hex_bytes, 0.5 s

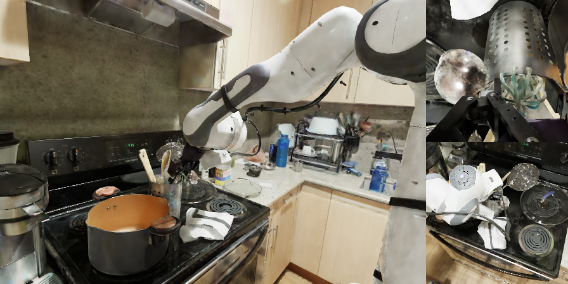R -106 274 750, -41 86 28, -57 0 -82, 54. Camera 515, 1 18 98, 100 -7 0

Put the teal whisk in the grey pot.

8018077F280480280BD64
